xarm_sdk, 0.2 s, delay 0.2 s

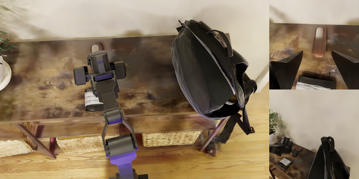R 468 82 399, 69 18 -70, 13 -98 -13, 67. Camera -124 -3 1530, 40 -4 -92, -10 -100 0
arm.set_servo_cartesian([468.4, 82.0, 398.6, -169.8, -44.8, 0.2])
arm.set_gripper_position(658)

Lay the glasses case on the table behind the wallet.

arm.set_servo_cartesian([443.4, 77.2, 445.0, -169.7, -44.7, 0.2])
arm.set_gripper_position(668)
